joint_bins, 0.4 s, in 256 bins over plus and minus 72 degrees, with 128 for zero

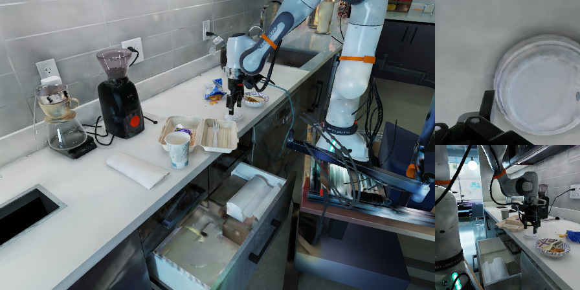R joints -2 0 1 -144 0 145 7, 459 -11 36, -1 0 -100, 15 99 0, 85. Camera 173 1139 630, 26 -79 -56, -95 -31 0

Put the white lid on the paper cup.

128 130 128 128 128 131 128 255
